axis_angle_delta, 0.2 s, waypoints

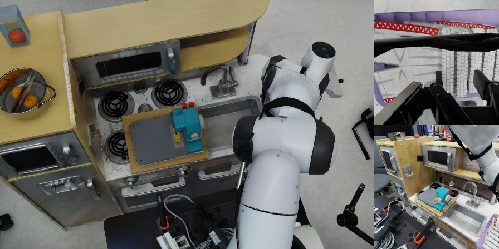R 600 -373 87, -2 1 -100, -100 7 2, 42. Camera -21 131 1462, 41 -8 -91, -19 -98 0

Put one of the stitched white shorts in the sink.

position: 0.9 -0.8 -2.8; rotation: -0.68 -0.50 0.53 1.1; gripper: 4.2
